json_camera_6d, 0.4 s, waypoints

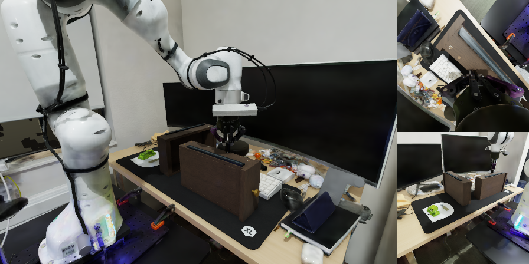R 109 62 738, 2 96 29, -100 2 3, 6. Camera 488, -3 -96 -29
{"arm": {"position": [0.109, 0.062, 0.738], "rotation": [-0.022, 0.288, -0.957, -0.999, 0.016, 0.028], "gripper": 0.006}}

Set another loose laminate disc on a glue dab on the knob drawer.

{"arm": {"position": [0.107, 0.055, 0.737], "rotation": [-0.019, 0.297, -0.955, -0.999, 0.022, 0.027], "gripper": 0.000}}
